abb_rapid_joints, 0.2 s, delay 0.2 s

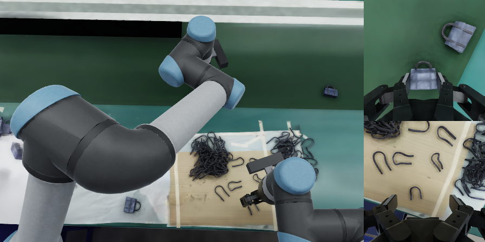R joints -178 -108 148 -130 -90 -18, 264 -163 80, 0 -1 -100, 34 -94 1, 85. L joints -214 -50 83 -123 -90 36, 658 26 36, -1 0 -100, -94 -34 1, 42. Camera 121 65 988, 38 1 -93, 3 -100 0
T_ROB_R: MoveAbsJ [-178.0,-108.1,147.9,-129.6,-90.3,-18.0], vmax, fine, tool0;
T_ROB_R: g_MoveTo 85.0;
T_ROB_L: MoveAbsJ [-213.8,-49.8,82.8,-122.9,-90.3,36.4], vmax, fine, tool0;
T_ROB_L: g_MoveTo 41.9;

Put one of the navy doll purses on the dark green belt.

T_ROB_R: MoveAbsJ [-174.7,-106.9,151.5,-134.5,-90.3,-22.5], vmax, fine, tool0;
T_ROB_L: MoveAbsJ [-213.8,-49.8,82.7,-122.8,-90.2,36.3], vmax, fine, tool0;
T_ROB_L: g_MoveTo 1.9;
